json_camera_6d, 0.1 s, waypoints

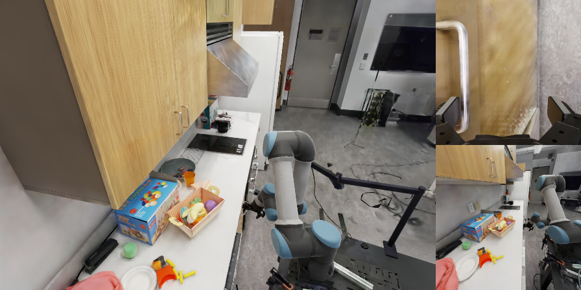R 210 448 1434, -30 69 66, 91 42 -3, 85. Camera 1168, 0 -87 -49
{"arm": {"position": [0.210, 0.448, 1.434], "rotation": [0.294, -0.587, 0.755, 0.908, 0.417, -0.029], "gripper": 0.085}}

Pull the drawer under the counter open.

{"arm": {"position": [0.206, 0.455, 1.440], "rotation": [0.289, -0.593, 0.752, 0.914, 0.406, -0.031], "gripper": 0.085}}
